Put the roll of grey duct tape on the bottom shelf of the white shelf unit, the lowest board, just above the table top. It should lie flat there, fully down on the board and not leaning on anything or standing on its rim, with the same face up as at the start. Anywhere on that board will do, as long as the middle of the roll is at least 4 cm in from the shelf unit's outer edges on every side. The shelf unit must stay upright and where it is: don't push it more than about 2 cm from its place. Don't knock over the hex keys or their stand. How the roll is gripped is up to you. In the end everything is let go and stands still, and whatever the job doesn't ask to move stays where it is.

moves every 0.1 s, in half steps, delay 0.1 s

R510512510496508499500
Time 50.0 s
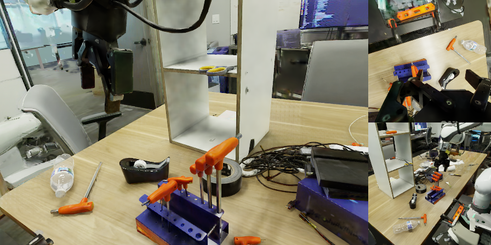C524 R462529346473596510436474572083e403435251

R519522520491516496500
R540546542482532492500
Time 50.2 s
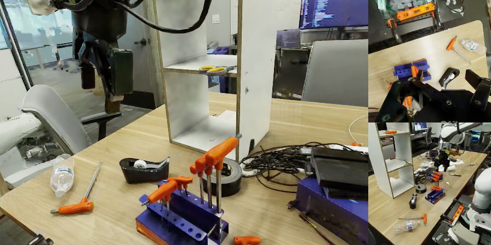C524 R463529346473596510437474573083e403435252

R557564559475544487500
R574582571467554481500
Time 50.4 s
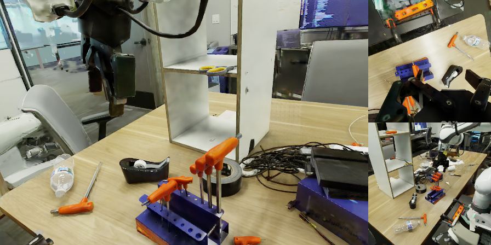C524 R465532349475596510442477578083e405434255

R584590579462558478500
R587596585461560474500
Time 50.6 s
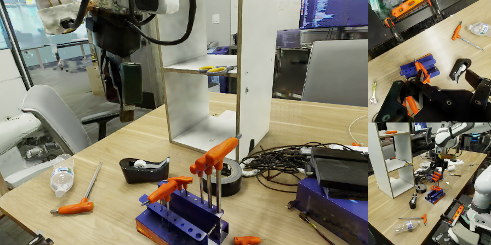C524 R469538353481598505453486587083e408432263

R588596589463562474500
R588596587466562469500
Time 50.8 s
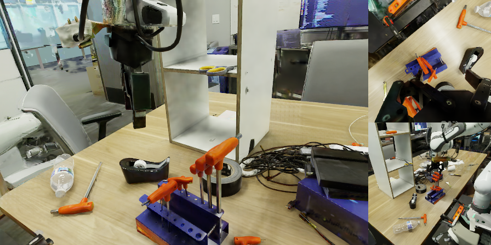C524 R474545359488599498466498594083e414431273

R586596587468562466500
R583594584471562464500
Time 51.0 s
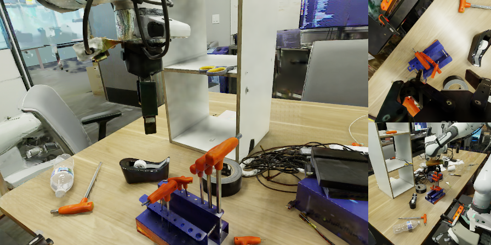C524 R480552364496599491481508598083e420432283

R581594584475562461500
R578592583480562457500
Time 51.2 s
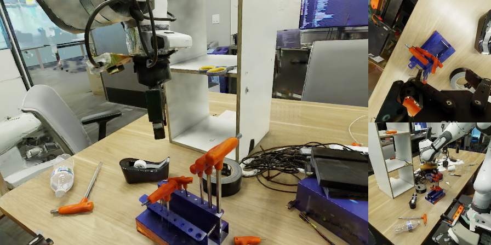C524 R485559369503599483498517599083e426434292

R574592581481560455500
R567592579485560454500
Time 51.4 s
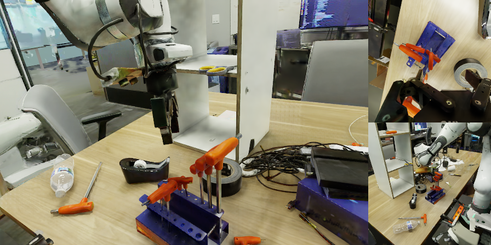C524 R490566374511597477515522597083e432438301

R565590575487560452500
R564586565489560451500
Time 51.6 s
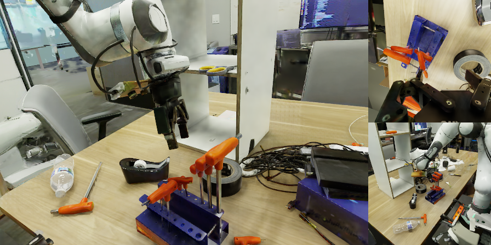C524 R494573379518594472531521593083e437442310

R563580559490560449500
R560574554495558450500
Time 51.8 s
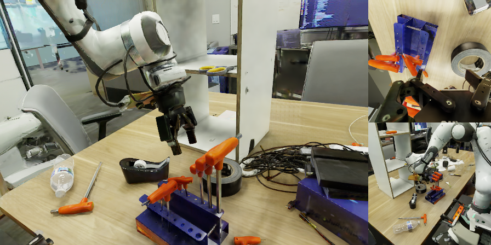C524 R498580384524591467547519586083e440448318

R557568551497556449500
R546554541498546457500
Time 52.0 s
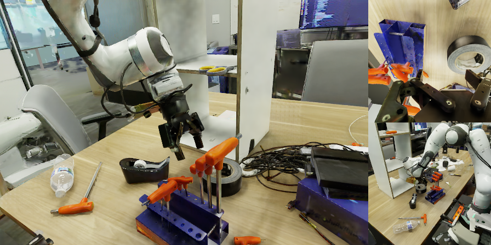C524 R501586387529588463561513578083e441454326

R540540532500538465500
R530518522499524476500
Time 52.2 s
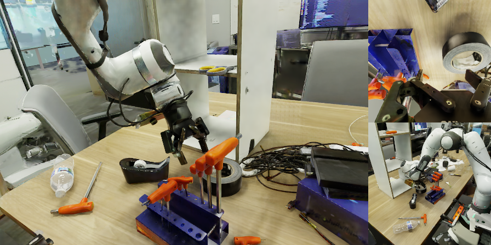C524 R503591390533585460570506571083e441460331

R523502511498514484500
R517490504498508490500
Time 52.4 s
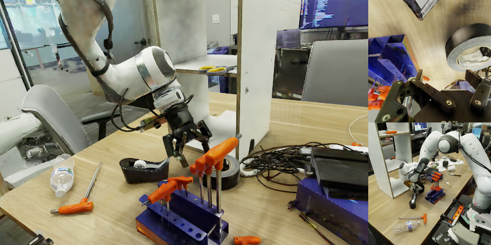C524 R505594392535584459575502566083e441463334

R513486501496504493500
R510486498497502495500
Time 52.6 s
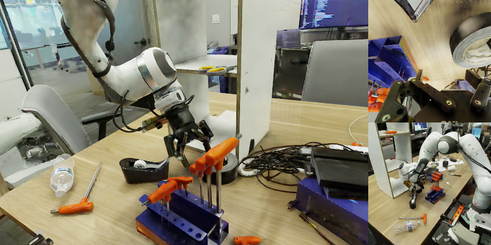C524 R506594392535584458576501565083e441464335

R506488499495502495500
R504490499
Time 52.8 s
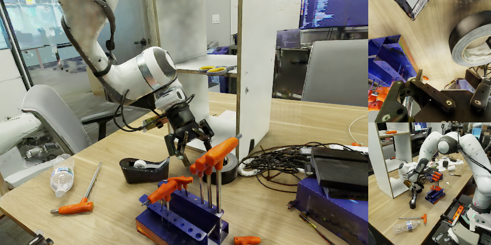C524 R506593392536583458576500565083e441464335

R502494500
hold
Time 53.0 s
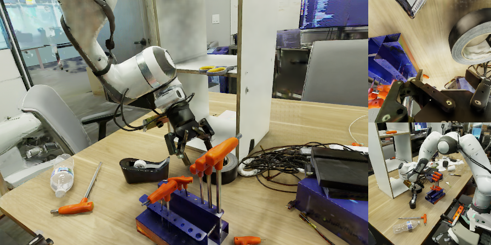C524 R506592392536583457576500565083e441464335

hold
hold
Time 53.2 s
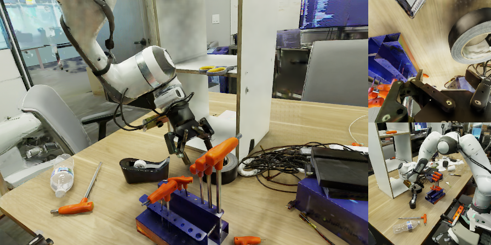C524 R506592392537582456576500565083e441464336

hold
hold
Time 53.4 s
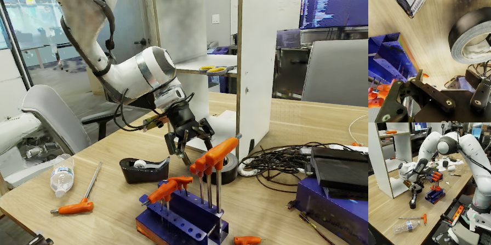C524 R507592392537582456576500565083e441464336

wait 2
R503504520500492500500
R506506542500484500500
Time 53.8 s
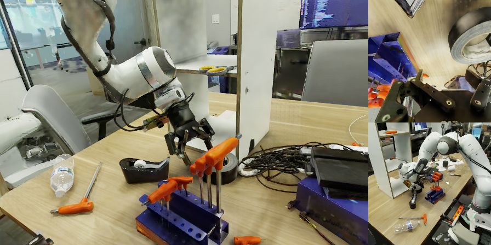C524 R507592392537582456576500565083e441465336

R510522553500474502500
R513538557500466502500
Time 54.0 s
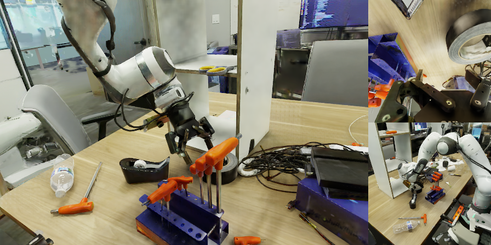C524 R507592394539581457574500567083e440465336

R522566540501466504500
R530586524501470504500
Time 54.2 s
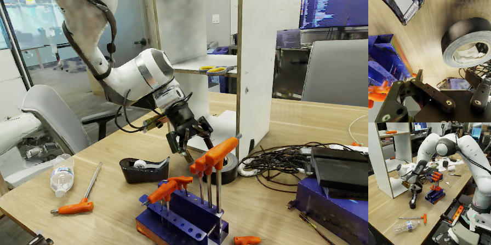C524 R508594398543581460569499572083e440467338

R530586507501480504500
R531578499501486504500
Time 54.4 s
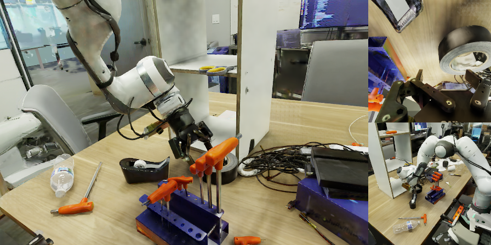C524 R510600399545581462565500576083e441470340

R525560500503492505500
R519544504503494505500
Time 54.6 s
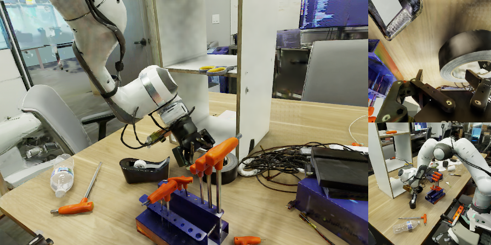C524 R512605398546581463563500578083e442474341

R514524507503494505500
R508514508503494505500
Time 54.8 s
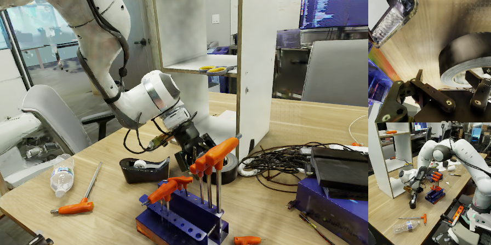C524 R513608397546581463563500578083e443476342

R504508509503494505500
R504506509503494505500
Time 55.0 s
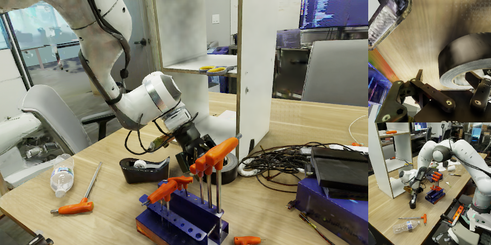C524 R513609398546581463563500578083e443476342

R502506508503494505460
R502508508503494505460
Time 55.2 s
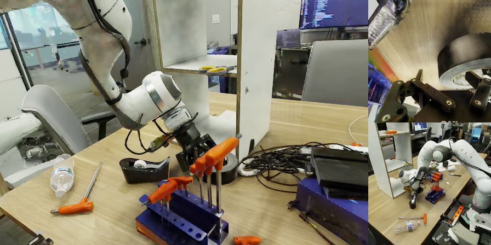C524 R513609398546581463562500578082e443476342

R501506504503496503460
R500506502503498503460
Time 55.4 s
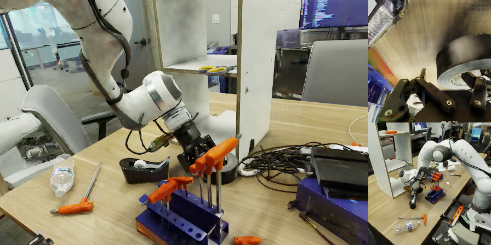C524 R514609399546581464561500579067e444476342

R498504498502500502460
R496502499500500502460
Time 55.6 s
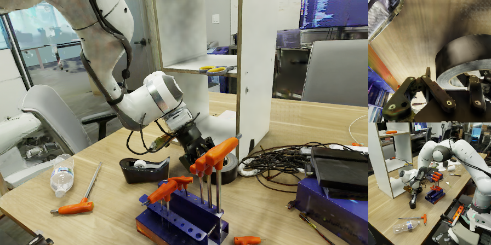C524 R514610399545582465561500579050e444477342

R495500497500500500460
R493500497500500500463
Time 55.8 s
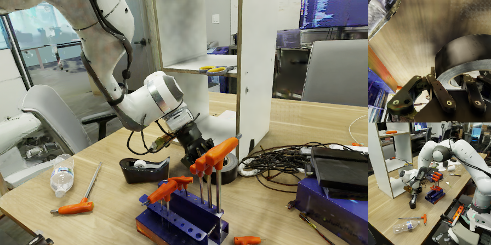C524 R514610399545582465561500579035e444477342

R495500497500500500469
R495500497500500500469
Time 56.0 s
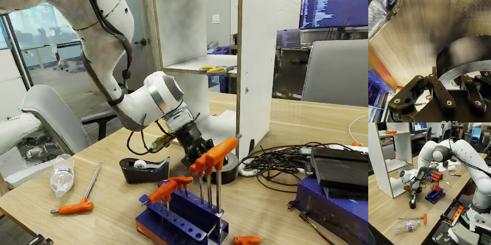C524 R514610399545582465561500580032e444477342

R495500497500500500469
R495500497
R493484497
R489470498
R478452501
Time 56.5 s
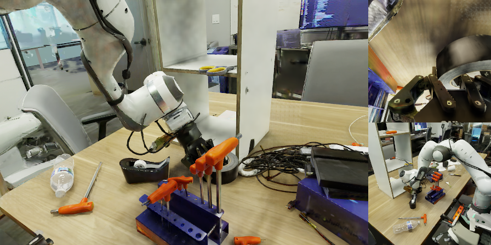C524 R514610399545582465561500580032e444476342

R470432503
R466424506
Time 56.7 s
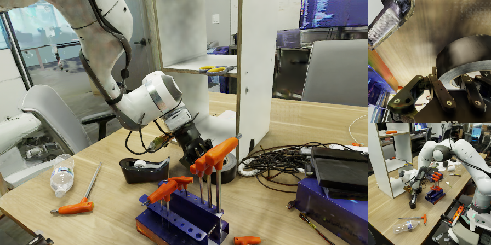C524 R512609399545582466560500580032e443475342

R464422502
R474436496
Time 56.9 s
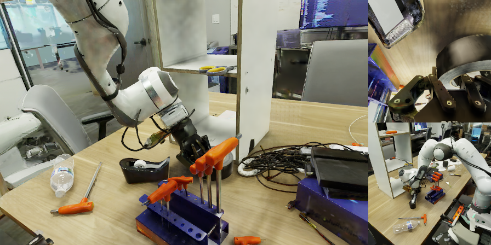C524 R510606401545583467559500581032e442473341

R484452491498506498490
R493464489498506498490
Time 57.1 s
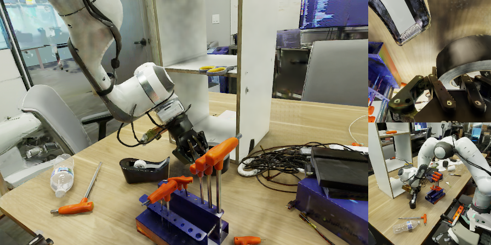C524 R508603401546583468558500581032e441471340

R500470490498508498490
R500472492498508498490
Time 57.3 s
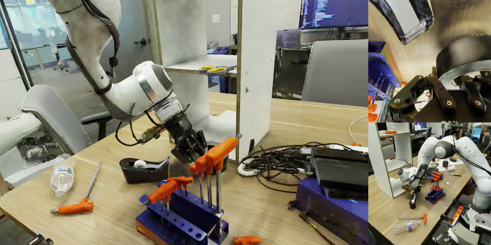C524 R507602401546583467558500581032e440470340

R503472493498508498490
R501474496500506498490
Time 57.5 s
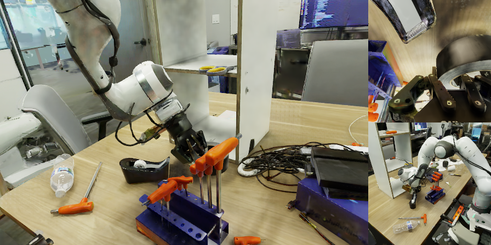C524 R507602400545583466559500581032e440470339

R500480500
R500488500
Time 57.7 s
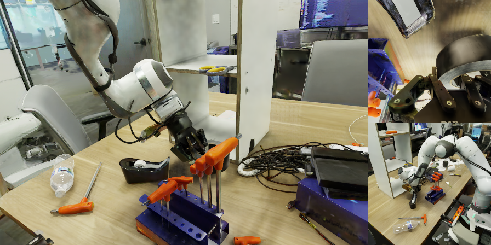C524 R508600400545582466560500580032e440469339

hold
hold
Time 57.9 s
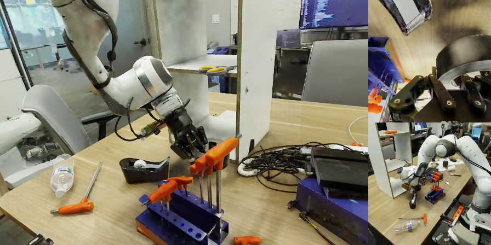C524 R507598400545582466561500579032e440468339

R502506498
R502504498
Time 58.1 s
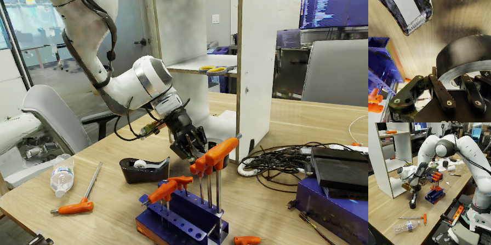C524 R507598400545582465561500579032e440468339

R502504502
R503502503
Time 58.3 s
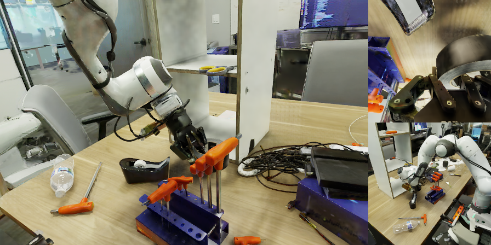C524 R507599399545582465561500579032e440468339

R501502504
R501502504
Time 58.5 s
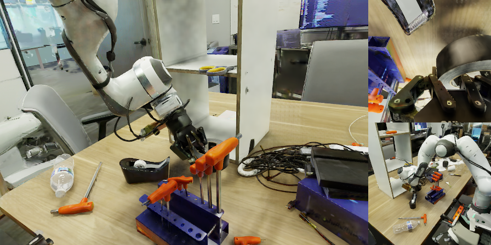C524 R507599399545582465561500579032e440468339

R501504504
R501504504
R503504503
R503504503
R503504503
R501504504
R501504504
R501504504
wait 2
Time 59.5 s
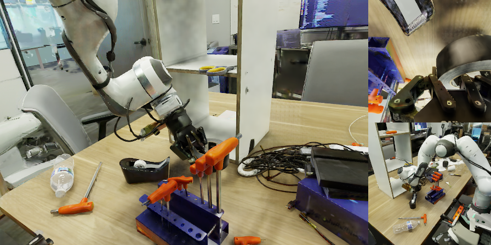C524 R507599400545582465561500579032e440468339

hold
hold
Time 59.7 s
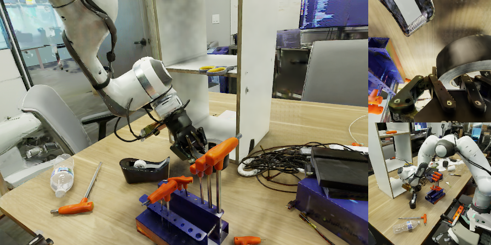C524 R507599400545582465561500579032e440468339

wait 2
R501496522500492500490
R501494541500484500490
R504490573498464500490
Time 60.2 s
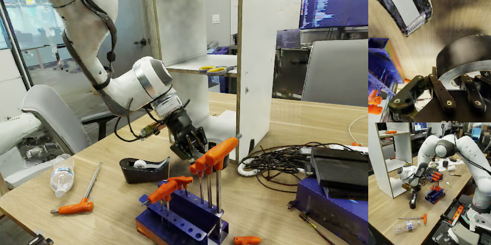C524 R507599401545582466560499580032e439468339

R508486597498448500490
R519486609496434499490
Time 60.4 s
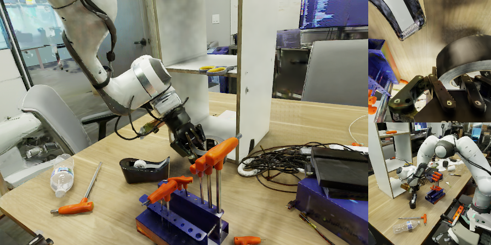C524 R507598406547583470554499584032e439469340

R527488611496426499490
R539496608495424497490
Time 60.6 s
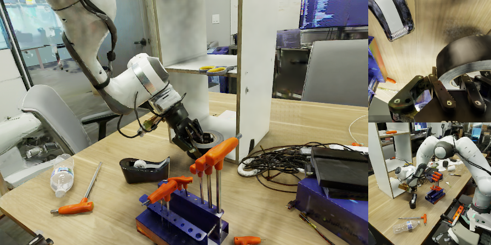C524 R508597414551583479540499592032e439470341

R547504606495422497490
R560518607495424497490
